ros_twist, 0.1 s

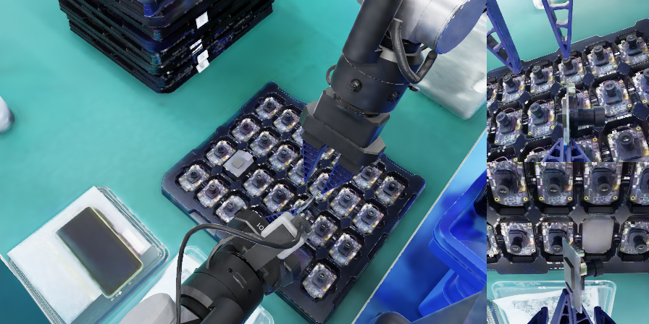R 271 -70 167, 0 31 -95, -100 1 0, 30. L 271 -24 123, 2 -95 -31, -95 7 -30, 4. Camera 170 218 701, 34 -39 -86, -76 -66 0

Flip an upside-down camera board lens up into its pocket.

right_twist: {linear: {x: 0.004, y: 0.001, z: 0.003}, angular: {x: 0.00, y: 0.00, z: 0.00}}
right_gripper: {position: 0.030}
left_twist: {linear: {x: 0.008, y: 0.005, z: -0.006}, angular: {x: 0.01, y: 1.88, z: 0.64}}
left_gripper: {position: 0.000}
